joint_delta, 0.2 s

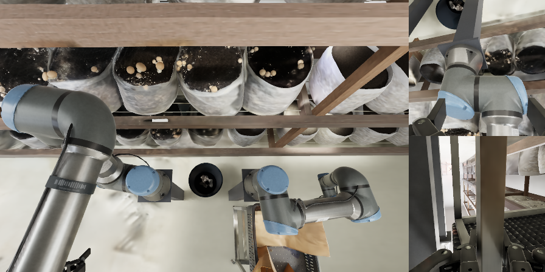R joints 186 -193 -60 -107 84 -1, -134 -541 556, -21 98 1, -98 -21 0, 27. L joints 80 -78 -101 -126 96 1, -211 406 1270, 54 -21 -81, 26 96 -7, 87. Camera -103 13 1931, 35 0 -94, -1 -100 0

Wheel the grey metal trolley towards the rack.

R518512452542494501473 L500500500500500500501
